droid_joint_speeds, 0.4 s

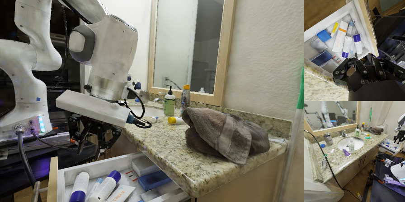R joints -81 16 -8 -130 -3 130 -126, -5 -463 4, -9 26 -96, -60 76 26, 45. Camera -221 -821 208, 80 58 -14, 59 -80 6

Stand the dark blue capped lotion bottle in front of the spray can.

[-0.10, 0.03, 0.11, 0.02, -0.05, -0.04, -0.27, 0.49]
